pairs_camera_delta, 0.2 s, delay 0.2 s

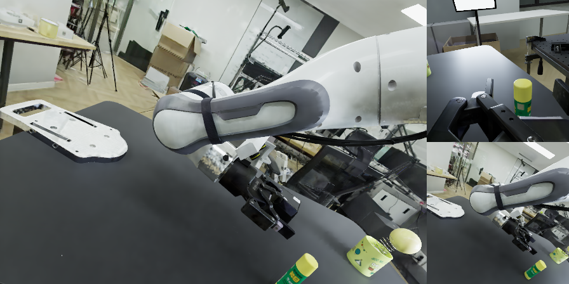R 158 163 426, 76 64 -16, -40 25 -88, 68. Camera 355, 47 -81 -35

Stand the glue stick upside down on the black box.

position x=-8 y=+17 z=-4 rotation rx=-4.4 ry=-2.6 rz=-2.3 grip=+1
